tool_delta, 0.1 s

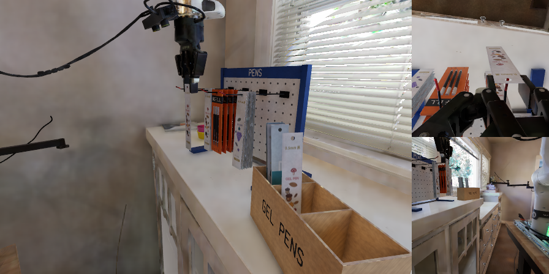R -41 37 614, 0 100 0, -50 0 86, 33. Camera 272, 0 27 96, 100 0 0

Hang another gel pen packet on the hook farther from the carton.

R498500501500500500486
